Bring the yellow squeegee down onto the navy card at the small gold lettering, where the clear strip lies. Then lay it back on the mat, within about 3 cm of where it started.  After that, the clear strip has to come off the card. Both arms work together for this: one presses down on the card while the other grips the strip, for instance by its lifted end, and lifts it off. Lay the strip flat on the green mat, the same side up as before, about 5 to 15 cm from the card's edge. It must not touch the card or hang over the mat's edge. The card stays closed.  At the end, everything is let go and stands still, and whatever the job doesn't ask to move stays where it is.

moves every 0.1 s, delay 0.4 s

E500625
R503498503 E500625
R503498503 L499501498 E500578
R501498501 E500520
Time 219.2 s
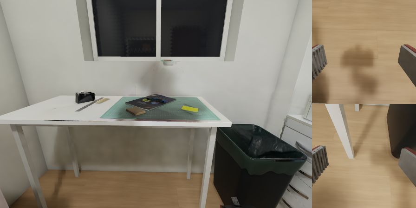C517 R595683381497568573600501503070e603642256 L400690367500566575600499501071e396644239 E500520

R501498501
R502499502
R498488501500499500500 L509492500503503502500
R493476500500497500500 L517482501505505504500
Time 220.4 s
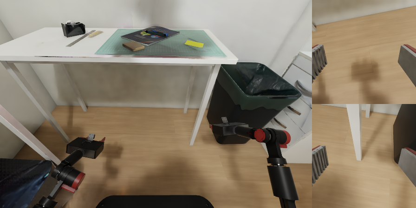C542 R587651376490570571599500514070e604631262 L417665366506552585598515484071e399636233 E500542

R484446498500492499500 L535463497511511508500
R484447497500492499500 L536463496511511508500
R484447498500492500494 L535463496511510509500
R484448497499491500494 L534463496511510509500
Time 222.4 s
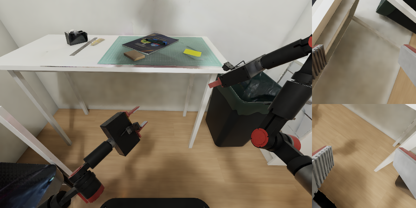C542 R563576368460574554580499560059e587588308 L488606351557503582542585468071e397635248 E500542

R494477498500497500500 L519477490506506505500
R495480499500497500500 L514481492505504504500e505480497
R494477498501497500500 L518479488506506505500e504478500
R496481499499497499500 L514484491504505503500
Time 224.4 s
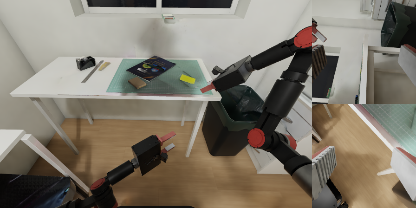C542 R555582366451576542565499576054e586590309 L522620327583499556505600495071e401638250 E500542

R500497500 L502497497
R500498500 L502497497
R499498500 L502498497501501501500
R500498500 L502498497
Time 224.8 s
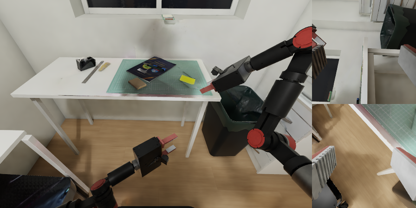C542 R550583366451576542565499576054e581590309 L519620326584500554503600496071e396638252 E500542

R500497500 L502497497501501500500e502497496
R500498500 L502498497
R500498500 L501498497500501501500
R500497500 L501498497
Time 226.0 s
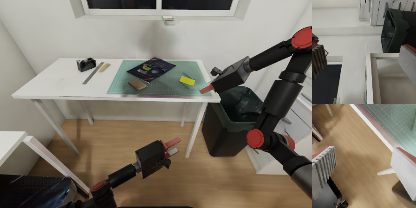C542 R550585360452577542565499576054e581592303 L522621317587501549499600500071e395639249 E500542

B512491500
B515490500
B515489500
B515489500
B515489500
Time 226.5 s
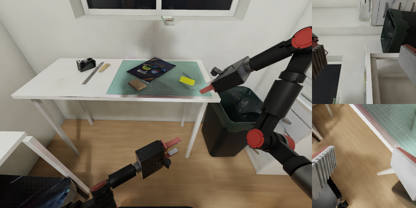C542 R551585360452577542565499576054e581592303 L522621317587501549499600500071e396639249 E500542

B515489500
B516489500
B516489499
B516488499
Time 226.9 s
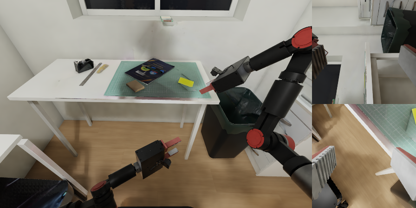C542 R549583366451577542564499577054e580590309 L522619322586501551499600500071e396637252 E500542

B516488500
B515488500
B515489500
B515489500
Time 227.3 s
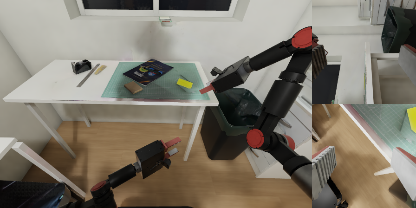C542 R549586369451577542564499577054e579593312 L521622325586501551499600500071e395640255 E500542

B515489500
B516489500
B516489500
B516489500
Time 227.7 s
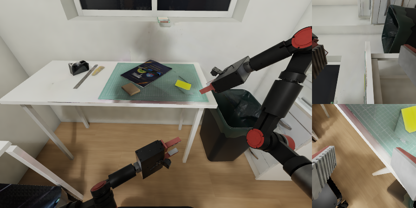C542 R550583367451577541563499577054e581590311 L522619324586501551499600500071e397637252 E500542

B516489500
B515489500
B515488500
B515488500
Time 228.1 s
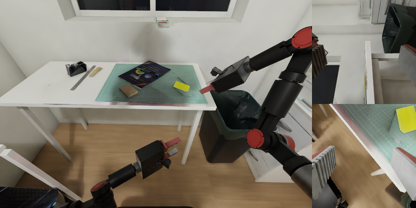C543 R554585362451577541564499577054e585592305 L526622319586501551499600500071e401640248 E500542

B515488500
B516489500
B516489500
B516489500
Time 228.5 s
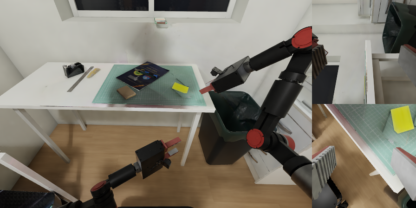C541 R552582368451577542564499577054e583589311 L524619325586501550499600500071e398637254 E500542

B516489500
B515489500
B515489500
B515489500
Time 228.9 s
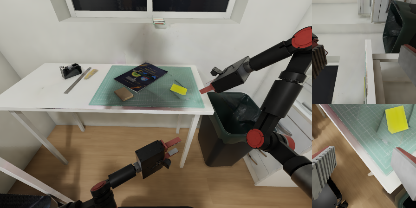C542 R555581362451577542565499576054e585588305 L526618319587501550499600500071e400636250 E500542

B515489500
B516489500
B516489500
B516489500
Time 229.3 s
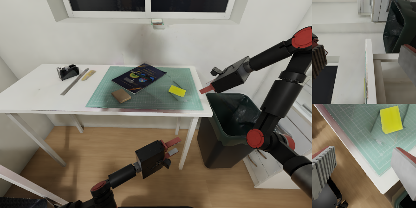C542 R550583365452577542565499576054e580590308 L522620322587501550499600500071e395638253 E500542

B516488500
B515488500
B515488500
B515489500
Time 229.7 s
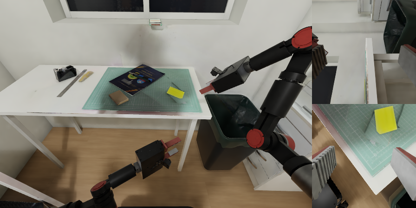C542 R549581368451577541564499577054e580588311 L521618324586501551499600500071e396636253 E500542

B515489500
B516489500
B516489500
B516489500
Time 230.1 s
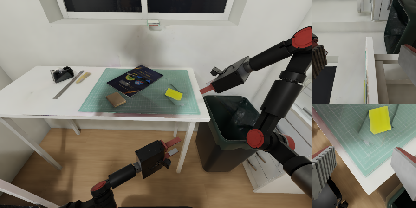C542 R551583366451577541564499577054e582590309 L523620322586501551499600500071e398638251 E500542

B516489500
B515489500
B515489500
B515489500
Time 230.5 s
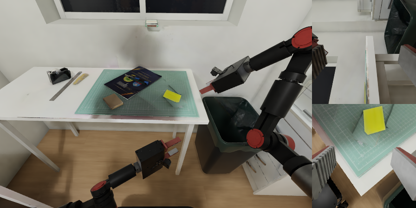C542 R553582366451577542564499577054e584589309 L525619322586501551499600500071e399637252 E500542

B515488500
B516488500
B516488500
B516489500
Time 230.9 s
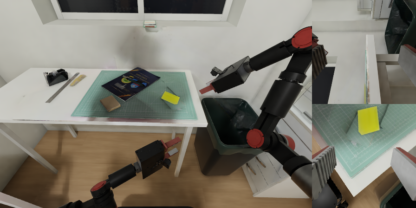C542 R551583366451577541564499577054e582591310 L523620323586501551499600500071e398638252 E500542

B516489500
B515489500
B515489500
B511492500
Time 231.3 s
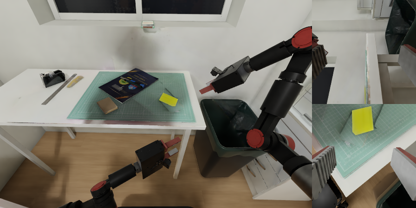C542 R550582365451577541564499577054e582589309 L523619322586501551499600500071e397637251 E500542

B507495500
B504497500
hold
hold
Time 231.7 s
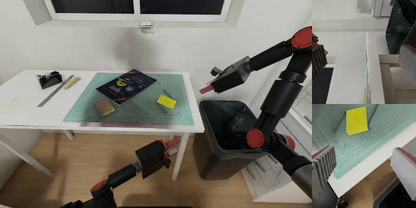C542 R550580367451577542564499577054e581588310 L522617324586501550499600500071e396635253 E500542

hold
hold
R497502503499502500500e498500500
R491506510498505500500e495502498
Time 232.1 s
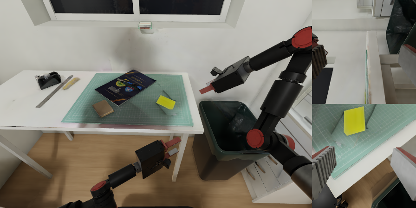C542 R551583364451577542564499577054e581590307 L523620321586501550499600500071e397638251 E500542

R484513518497510500500e491504497
R477519525496514500500e486506495
R471525530497517500500e483507493
R467529533498519500500e481509491
R465532532500520499500e479509490
R464531531503520499500e479509489
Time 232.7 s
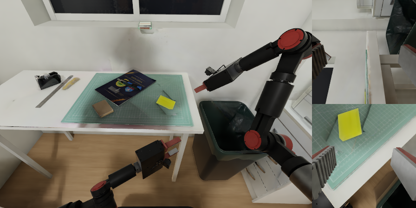C542 R546586370455578544572502569054e579591306 L523620321586501550499600500071e397638251 E500542

R463530528505518499500e479508489
R463527524507515500500e480508488
R464522519509512501500e482507488
R466518515509509501500e484506489
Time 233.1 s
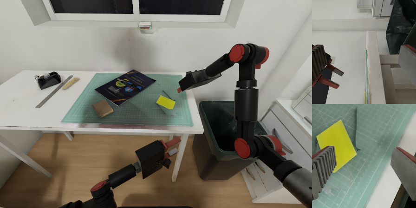C542 R532599384471579554590503544054e570594303 L523620321586501550499600500071e397638251 E500542

R471514511508506500500e487504491
R477509506507504500500e490503493
R486504503504502501500e495502496
R495501501e498500499
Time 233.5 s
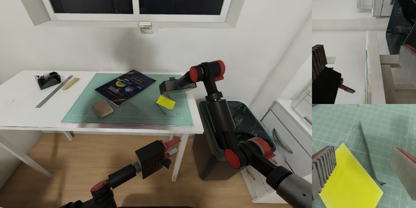C542 R516610394483572568597501523054e562598298 L523620321586501550499600500071e397638251 E500542

hold
hold
hold
hold
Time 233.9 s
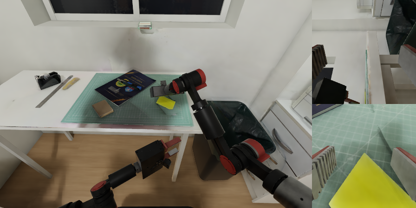C542 R507614396486566574598500518054e559599295 L523620321586501550499600500071e397638251 E500542

R501501500500500500495
R501503501500500500495
R501504501
R501504501
R501504501e493502494
R501503501e491502493
R501503500
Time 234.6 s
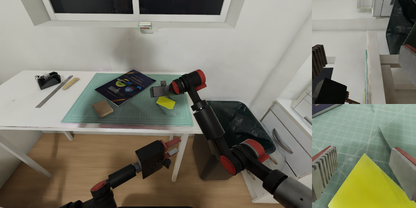C542 R508614397486566574598500518051e558600295 L523620321586501550499600500071e397638251 E500542

R501504500
R501504501
R500503501
R500503500
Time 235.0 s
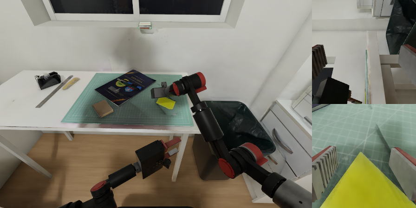C542 R509616397487566574598500517051e557601293 L523620321586501550499600500071e397638251 E500542

R500503500e493501494
R500502500e491500494
R499502499
R499503500
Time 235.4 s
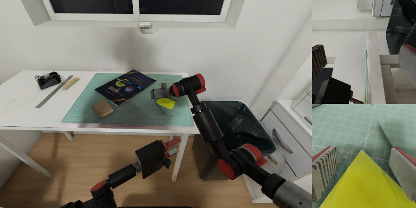C542 R508618397487566574598500518051e557601292 L523620321586501550499600500071e397638251 E500542

R500503500
R500503500
R500503500
R500502500
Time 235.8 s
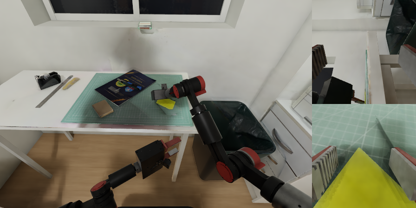C542 R509619398487566574598500517051e555602291 L523620321586501550499600500071e397638251 E500542

R501501498e493501494
R500500500
R500500500
R501499499
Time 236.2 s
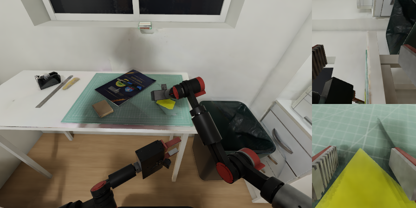C542 R508619398487565575598500518051e555602290 L523620321586501550499600500071e397638251 E500542

hold
hold
hold
R500501500
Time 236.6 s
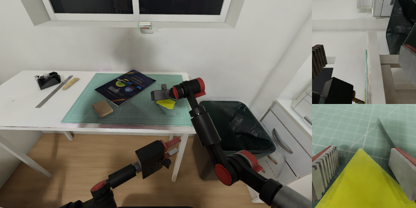C542 R508619398487565575598500518051e554603289 L523620321586501550499600500071e397638251 E500542

R500503500
R500500500
R500500500
hold
R500500499
R500499499
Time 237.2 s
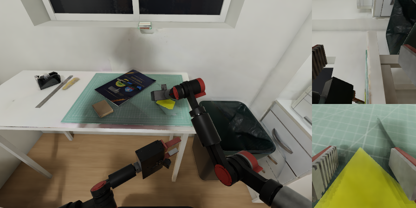C542 R508619398487565575598500518051e554603289 L523620321586501550499600500071e397638251 E500542

hold
R502500493
R504500488
R504500487
R503500487
R503501486
R504500486
R504500486
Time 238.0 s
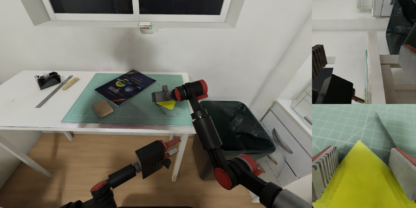C542 R510619395486565575598500518051e554605287 L523620321586501550499600500071e397638251 E500542

R502501490
R502500490
R503500487
R504500487
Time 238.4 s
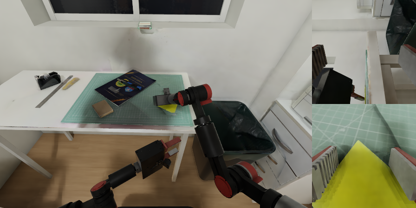C542 R511619389486565575598501518051e554609283 L523620321586501550499600500071e397638251 E500542

R504500487
R504500486
R504501486
R503500487
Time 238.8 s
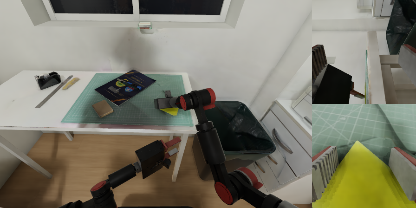C542 R513619384486565575598500518051e554612279 L523620321586501550499600500071e397638251 E500542

R502501490
R503501490
R504500487
R504500486
